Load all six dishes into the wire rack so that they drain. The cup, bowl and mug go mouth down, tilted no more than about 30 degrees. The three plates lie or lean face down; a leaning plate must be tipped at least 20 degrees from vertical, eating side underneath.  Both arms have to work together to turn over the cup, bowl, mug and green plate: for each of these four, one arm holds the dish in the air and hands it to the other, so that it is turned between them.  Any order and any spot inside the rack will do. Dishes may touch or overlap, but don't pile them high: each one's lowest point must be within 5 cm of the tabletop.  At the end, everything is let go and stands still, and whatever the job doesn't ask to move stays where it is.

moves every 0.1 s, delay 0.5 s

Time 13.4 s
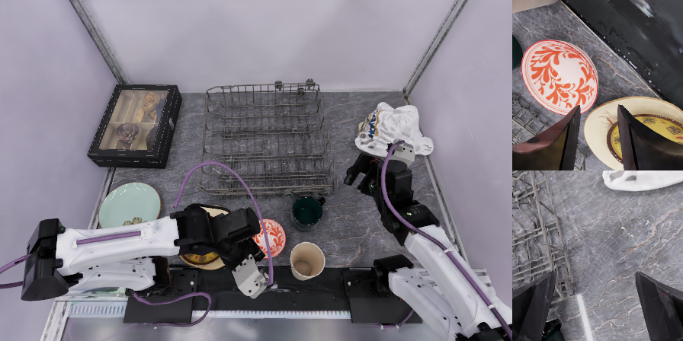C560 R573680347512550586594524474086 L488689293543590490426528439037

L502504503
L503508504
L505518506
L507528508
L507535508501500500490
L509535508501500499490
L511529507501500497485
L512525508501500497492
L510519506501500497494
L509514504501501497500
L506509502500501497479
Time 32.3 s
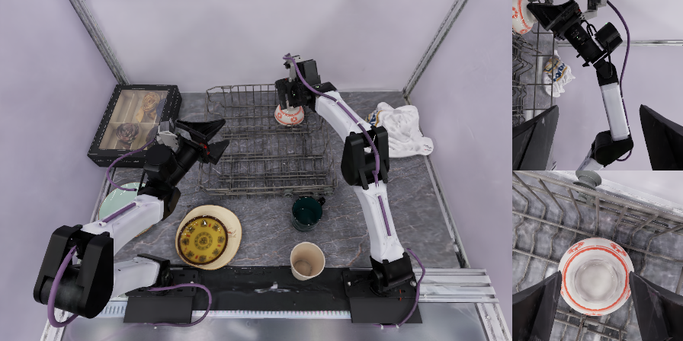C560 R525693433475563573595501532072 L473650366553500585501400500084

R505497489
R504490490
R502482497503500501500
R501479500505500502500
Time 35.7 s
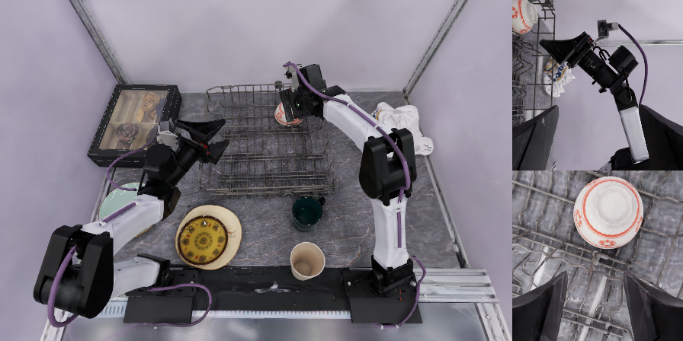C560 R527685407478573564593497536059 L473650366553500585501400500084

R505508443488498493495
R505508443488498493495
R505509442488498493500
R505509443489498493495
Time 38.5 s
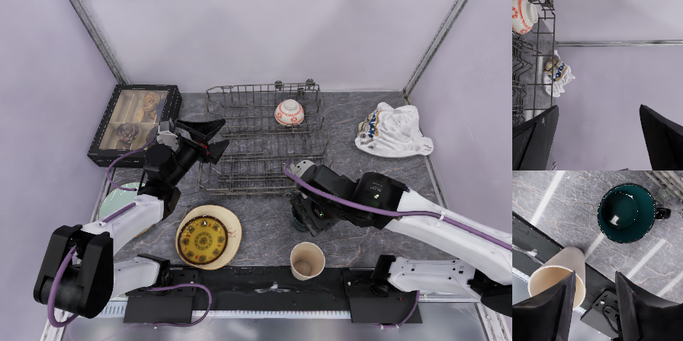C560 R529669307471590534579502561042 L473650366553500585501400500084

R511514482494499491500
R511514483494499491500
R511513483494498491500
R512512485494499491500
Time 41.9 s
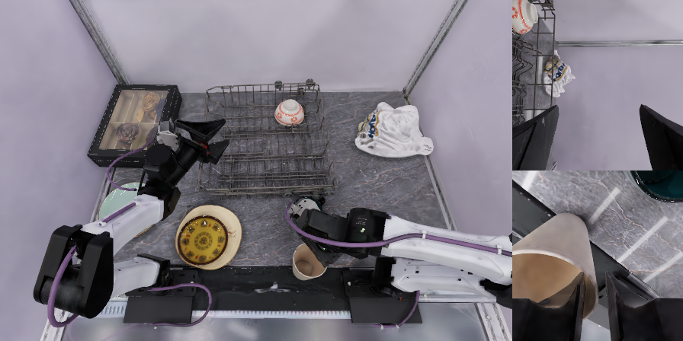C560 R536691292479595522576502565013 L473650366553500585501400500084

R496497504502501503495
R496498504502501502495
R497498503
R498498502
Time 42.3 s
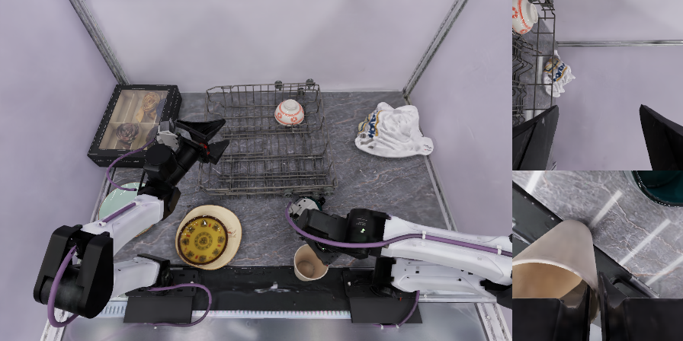C560 R535691292478595522576503564007 L473650366553500585501400500084

R499492502
R500487501
R500474501
R499461500
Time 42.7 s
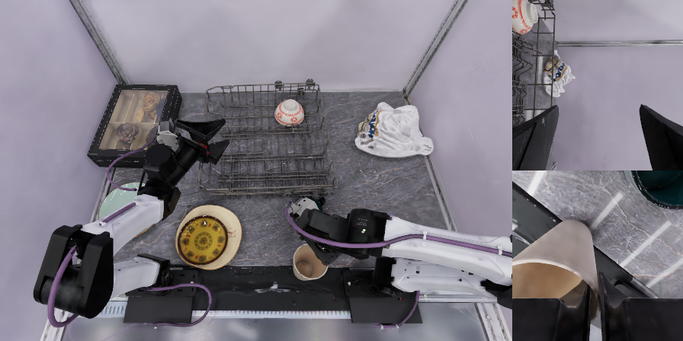C560 R534691292476594523576503564007 L473650366553500585501400500084

R499459500
R502466499
R506482498499500497495
R507490497499500496495
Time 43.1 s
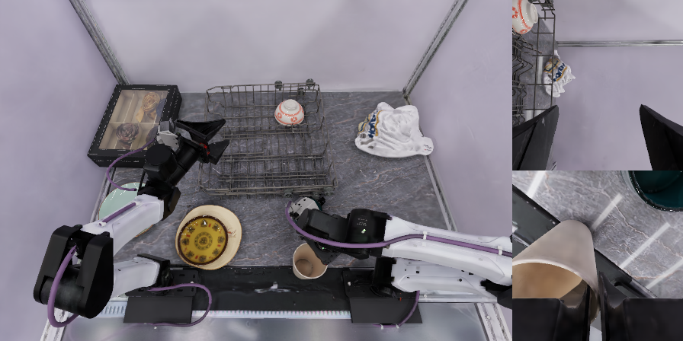C560 R535690293477594524577503564007 L473650366553500585501400500084

R505494498499500497495
R503494499
R501494499
R500494499
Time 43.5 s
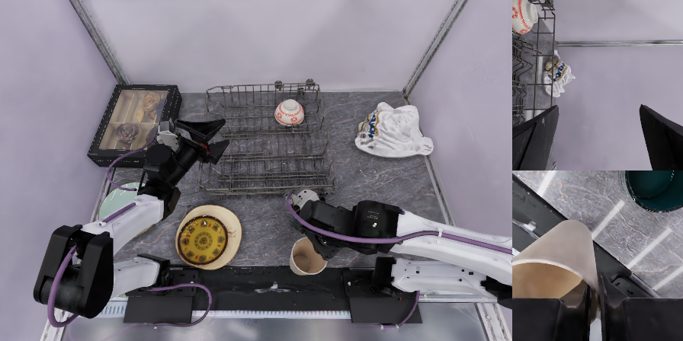C560 R533679293474593525576504564007 L473650366553500585501400500084

R499494500
R500497500
hold
hold
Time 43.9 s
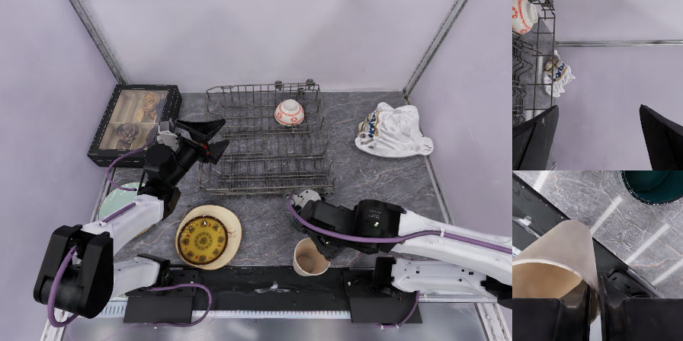C560 R534679293476594525577503564007 L473650366553500585501400500084

hold
hold
hold
R497499502499501502495
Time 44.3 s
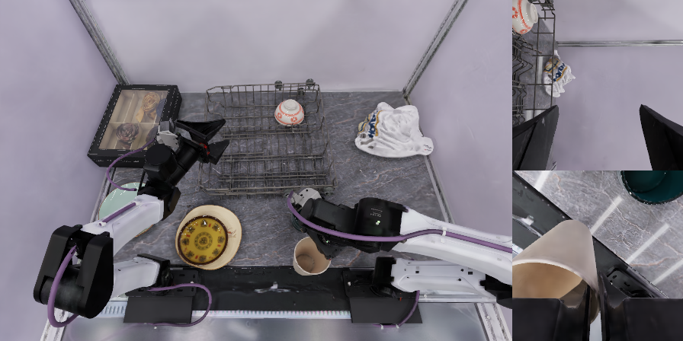C560 R534678293476594525577503564007 L473650366553500585501400500084

R495497504499501504495
R490493510498503509495
R485490514497504515495
R477485520497505521495
R471482523497504526495
R467482524498503529495
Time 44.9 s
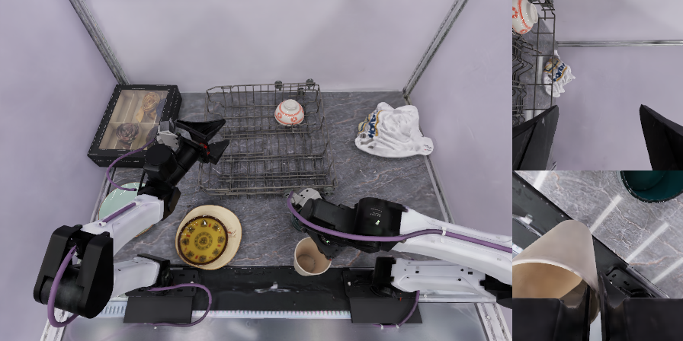C560 R534678293476594525577503564007 L473650366553500585501400500084

R465484525497503531495
R463488525498502531495
R464492524497502531495
R463494525497501531495
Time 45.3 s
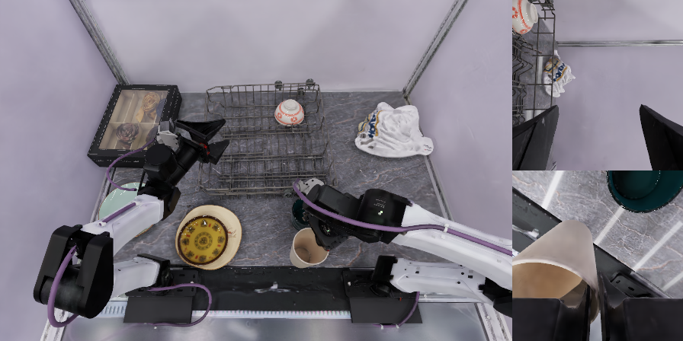C560 R532676300469592525583514554007 L473650366553500585501400500084

R462493527497502532495
R461491529497502533495
R461491530497502534495
R463487531497502534495
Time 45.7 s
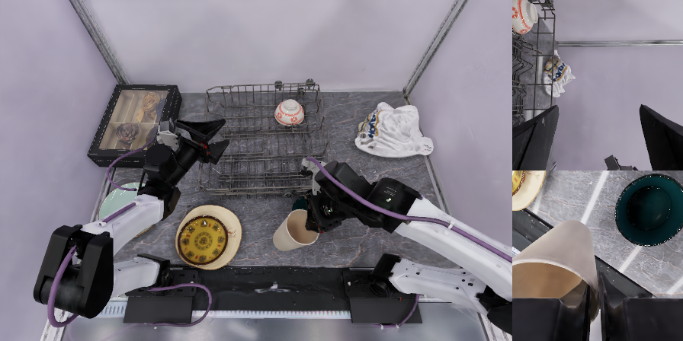C560 R526673308452584527583533545007 L473650366553500585501400500084

R465483533497501535495
R467478534497500535495
R470475535497500535495
R474472534496499534495
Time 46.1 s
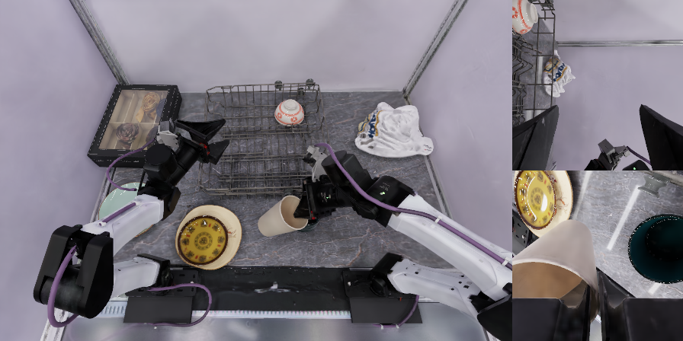C560 R519674316437572528577553536007 L473650366553500585501400500084

R477469533496499534495
R481467533496498533495
R484467532497498532495
R488468531497497531495
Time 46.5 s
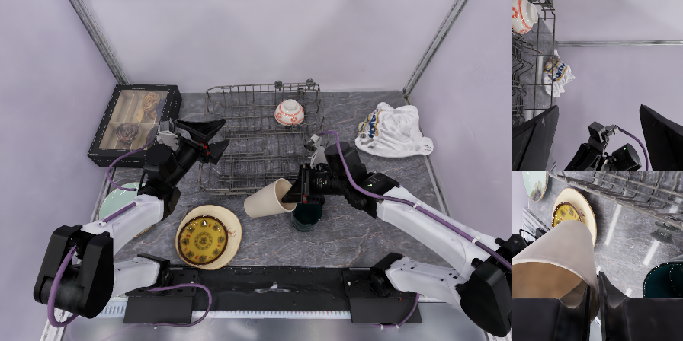C560 R512674329422554530561575524007 L473650366553500585501400500084

R490467531498498530495
R493466530499498528495
R494465527501498525495
R495463523504497522495
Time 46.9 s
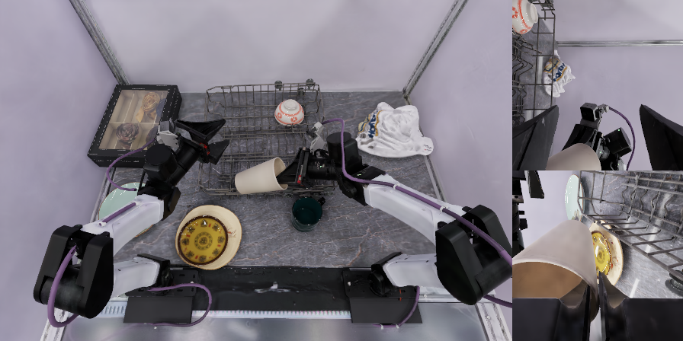C560 R507671342413536532542590512007 L473650366553500585501400500084

R497463518506497519495
R498467513507497516495
R499472509507497514495
R499476507506497511495
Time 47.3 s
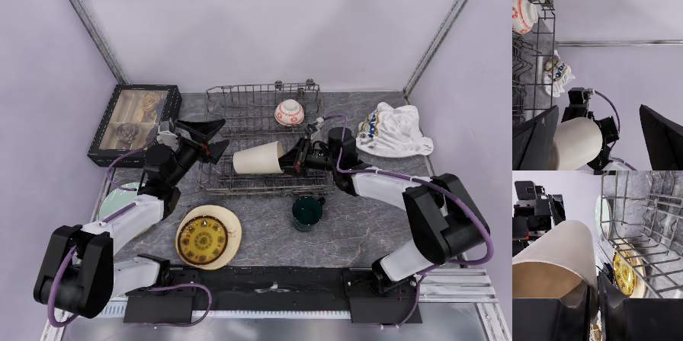C560 R505671352409523534524597500007 L473650366553500585501400500084

R500479506506497510495
R501480502507497508495
R501481503507497507495
R501482503507498507495
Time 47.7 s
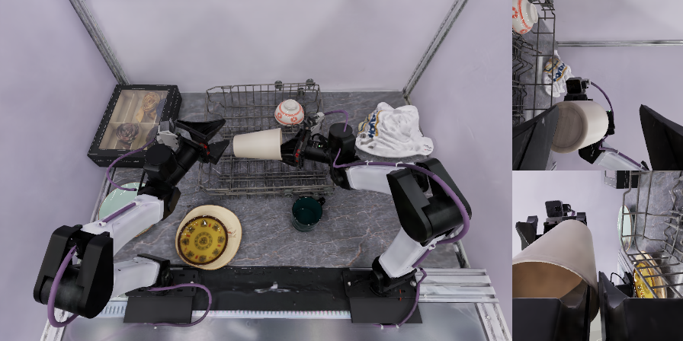C560 R504667360407510536509600496007 L473650366553500585501400500084

R501483504507498507495
R501485502507498506495
R502485499507498505495
R502484498508498504495
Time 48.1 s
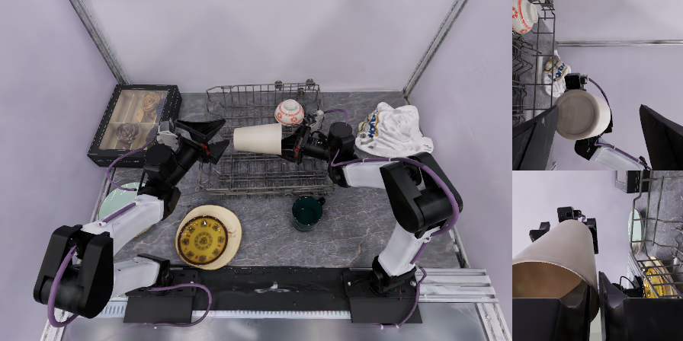C560 R504666363407505537503600494007 L473650366553500585501400500084

R502484497508498503495
R502485497508498503495
R501487497508498502495
R501488497507498502495
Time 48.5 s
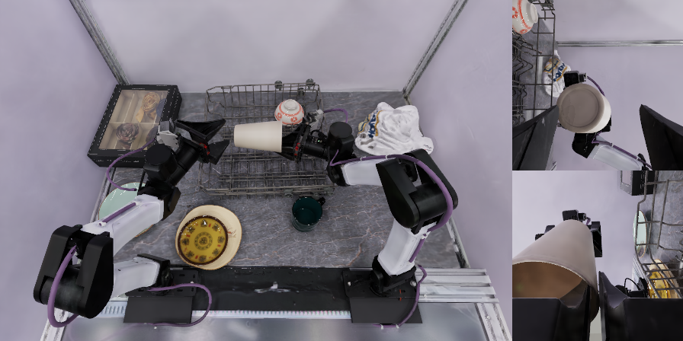C560 R504665365407503537500600492007 L473650366553500585501400500084

R500492498505498501495
R500495499
R500498499
hold
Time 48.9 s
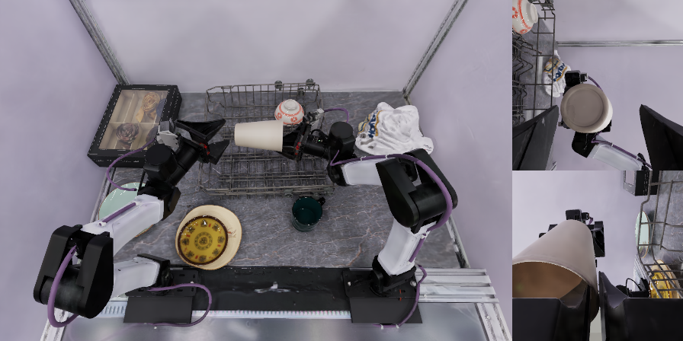C560 R504664365407500537498600495007 L473650366553500585501400500084

hold
hold
L504501499
L509501499500502500500
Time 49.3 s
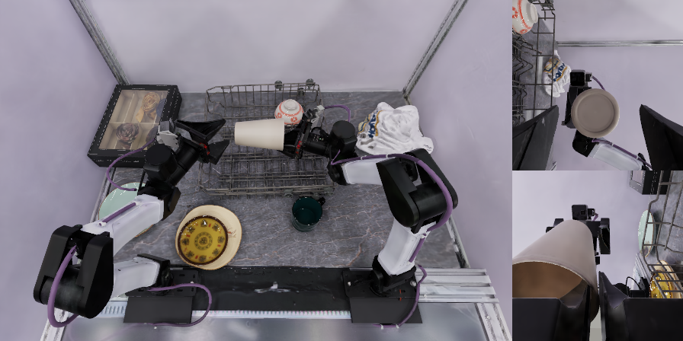C560 R504661364406497534497600500007 L473650366553500585501400500084

L518502498
L521502500500502500500
L519498501
L515494503
L511492504503498499500
L509492504503498499500
L508493503503498499500
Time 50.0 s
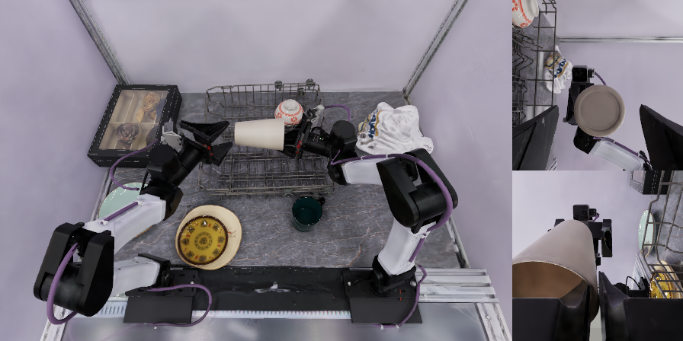C560 R504661364406497534497600500007 L477652365555502583501400501084

L507493503503498499500
L505493503503498499500
L505492503503498499500
L505492503503498499500
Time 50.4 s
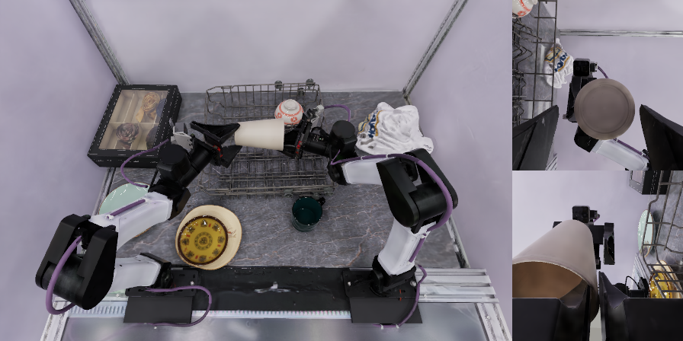C560 R504662364406497534497600500007 L483653364557503582502400502084

L506492503503498499500
L504493503502498499500
L501494503502498499500
L499494503502498499500
